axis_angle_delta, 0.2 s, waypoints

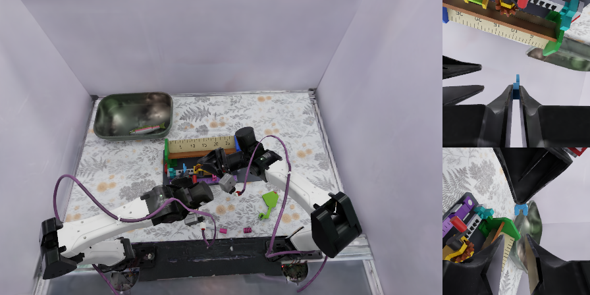R 259 17 223, -20 94 -27, 34 32 88, 29. L 226 73 220, 64 -7 -77, -19 95 -25, 7. Camera -81 -27 966, 48 -3 -88, -4 -100 1

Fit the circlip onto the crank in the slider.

right position: -0.8 -2.2 -2.7; rotation: -0.87 0.21 -0.44 10.0; gripper: 2.8
left position: 0.0 0.0 0.0; rotation: -0.99 -0.11 -0.12 0.1; gripper: 0.0
